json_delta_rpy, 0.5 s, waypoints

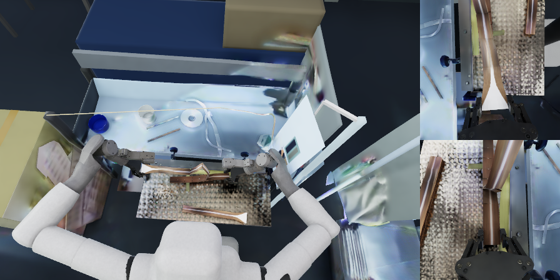R 434 -94 72, -4 63 -78, 99 11 4, 32. L 399 286 188, 7 -36 -93, -100 -7 -4, 48. Camera 36 -34 1229, 46 3 -89, 7 -100 1

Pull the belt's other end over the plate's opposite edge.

{"right": {"position": {"x": -32.3, "y": -24.5, "z": 41.8}, "rotation": {"roll": -0.7, "pitch": -2.7, "yaw": -2.3}, "grip": 0.28}, "left": {"position": {"x": -6.0, "y": 5.1, "z": -4.9}, "rotation": {"roll": -2.3, "pitch": -1.3, "yaw": -0.7}, "grip": 0.50}}
